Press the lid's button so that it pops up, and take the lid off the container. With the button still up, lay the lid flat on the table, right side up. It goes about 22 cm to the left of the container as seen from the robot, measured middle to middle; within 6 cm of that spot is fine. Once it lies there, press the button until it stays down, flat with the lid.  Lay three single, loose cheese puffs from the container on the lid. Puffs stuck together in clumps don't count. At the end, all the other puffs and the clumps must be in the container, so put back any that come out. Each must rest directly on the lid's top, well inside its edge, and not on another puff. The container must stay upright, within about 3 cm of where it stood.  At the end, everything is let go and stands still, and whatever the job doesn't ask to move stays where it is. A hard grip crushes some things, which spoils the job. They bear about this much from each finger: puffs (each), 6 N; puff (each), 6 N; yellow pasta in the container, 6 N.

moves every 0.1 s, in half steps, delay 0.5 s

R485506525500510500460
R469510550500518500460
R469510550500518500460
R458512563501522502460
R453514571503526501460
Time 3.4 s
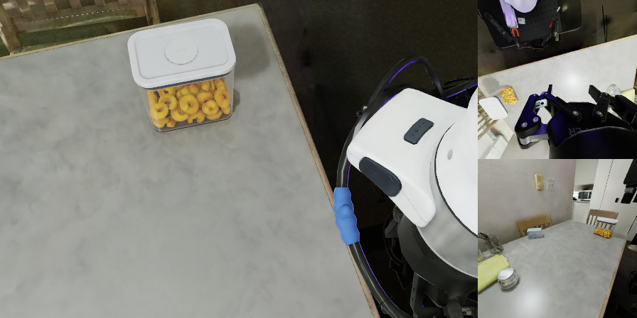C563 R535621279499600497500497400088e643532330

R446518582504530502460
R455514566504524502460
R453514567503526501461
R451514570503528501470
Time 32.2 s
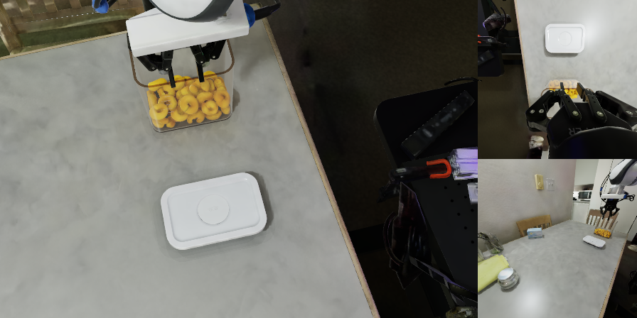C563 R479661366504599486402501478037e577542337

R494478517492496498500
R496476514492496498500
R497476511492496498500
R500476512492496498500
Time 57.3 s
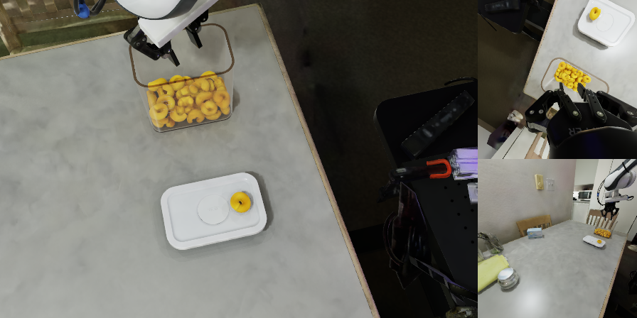C563 R478667380520598501425516436041e566551340

R506540499
R506536499
R503532498
R503528498
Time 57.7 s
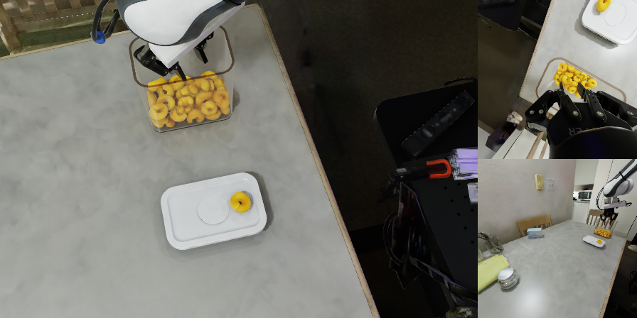C563 R480676381520598502425517436041e564553340

R502528499
R502528499
R502524499
R501518497
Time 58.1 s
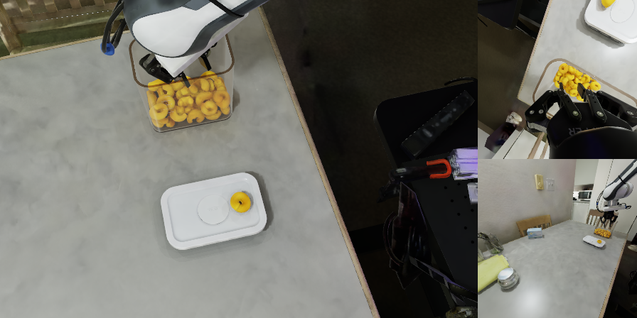C563 R481681381520598502425517436041e563554341

R499512498
R499510498
R499508498
R501508497
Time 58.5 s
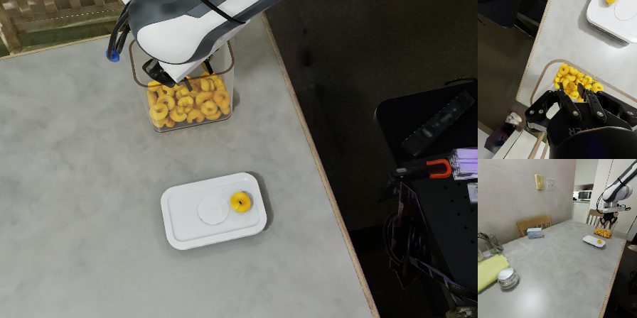C563 R482684381520598502425517436041e562555341

R501504497
hold
hold
hold
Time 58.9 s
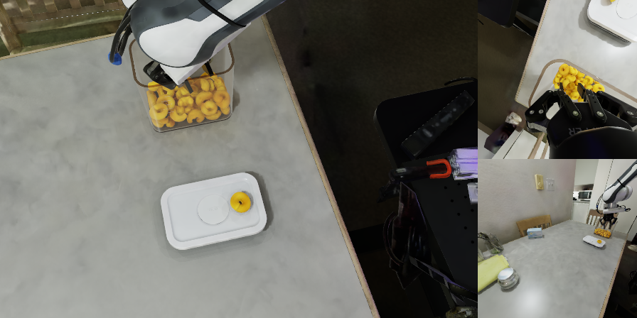C563 R481685381520598502425517436041e562556341

hold
R503496501
R503496501
R503496501
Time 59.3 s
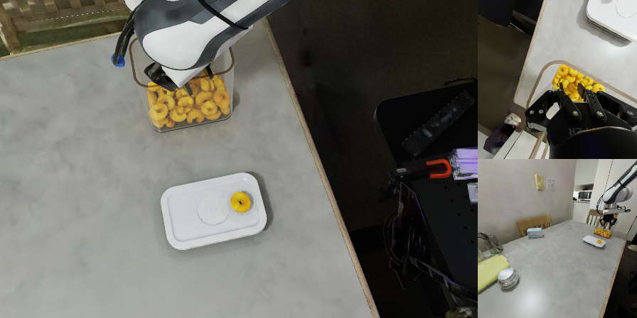C563 R481686381518598502424515437041e562556341

R503496501
R503496501
R503504501
R504512500
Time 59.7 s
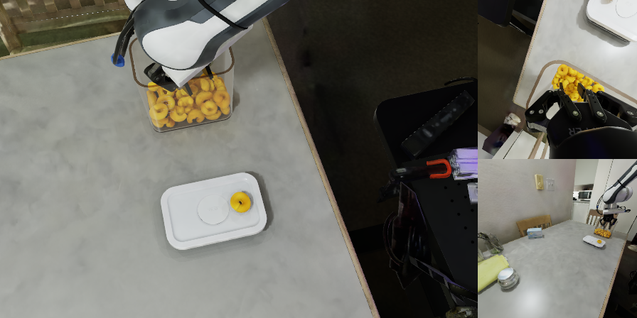C563 R481687380518598501424515436041e562556341

R504518500
R504522500
R503524501
R501526502
R499524503
R497522502
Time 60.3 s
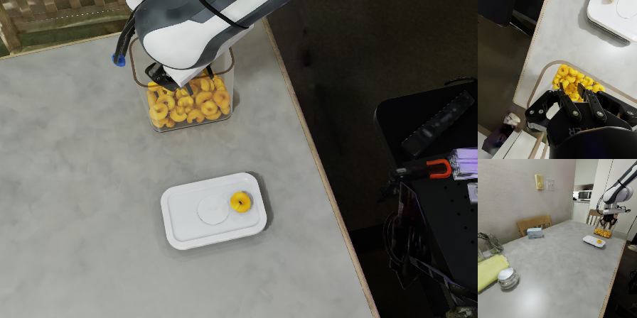C563 R482687381518598501425515436041e562556341

R495518503
R493516504
R493516504
R493514504
